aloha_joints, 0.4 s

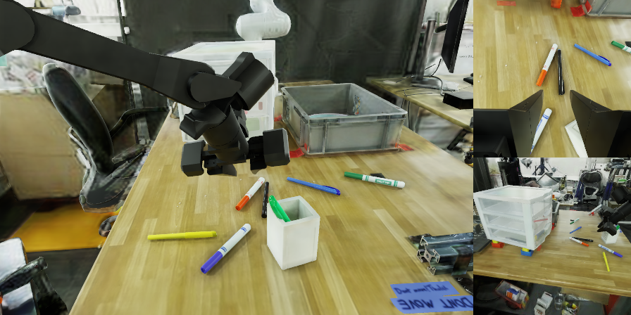R joints -3 132 106 -33 -17 -42, 567 24 124, 52 28 -81, 65 -74 17, 35. Camera 249 -357 401, 56 70 -45, 77 -64 -5
[-0.047, 2.298, 1.854, -0.568, -0.302, -0.739, 0.40]

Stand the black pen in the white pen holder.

[-0.037, 2.538, 2.118, -0.597, -0.305, -0.768, 0.38]
